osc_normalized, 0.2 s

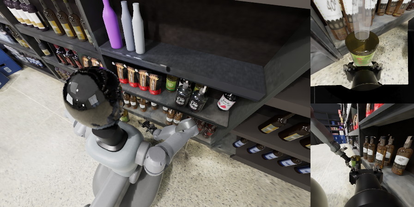R 387 143 249, 37 88 -30, 92 -39 0, 58. L 385 412 50, 53 -35 -78, -57 -82 -2, 94. Camera -107 -260 1367, 54 25 -80, 42 -91 0

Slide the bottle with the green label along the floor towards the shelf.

[0.000, 0.000, 0.000, 0.000, 0.000, 0.000, -0.19, 0.017, -0.196, 0.026, -0.002, 0.001, 0.011, -0.92]
